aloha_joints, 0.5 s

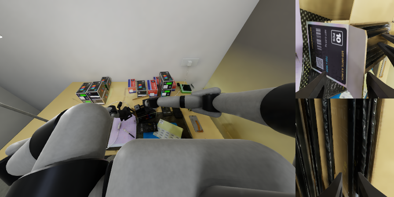R joints -47 9 -81 -78 -18 43 -39, 510 66 114, 32 12 -94, 88 34 34, 17. L joints 1 63 -21 -108 112 35 5, 445 183 123, 42 -65 -64, 23 -60 77, 45. Torso joints 709. Base. Camera 64 58 701, 69 0 -72, 0 -100 0
[0.017, 1.097, -0.375, -1.880, 1.959, 0.620, 0.092, 0.50, -0.828, 0.149, -1.420, -1.368, -0.314, 0.758, -0.674, 0.19, 0.709, 0.000, 0.000, 0.000]

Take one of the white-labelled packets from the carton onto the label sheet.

[0.017, 1.098, -0.372, -1.880, 1.955, 0.620, 0.092, 0.38, -0.828, 0.148, -1.421, -1.368, -0.314, 0.758, -0.671, 0.18, 0.709, 0.000, 0.000, 0.000]
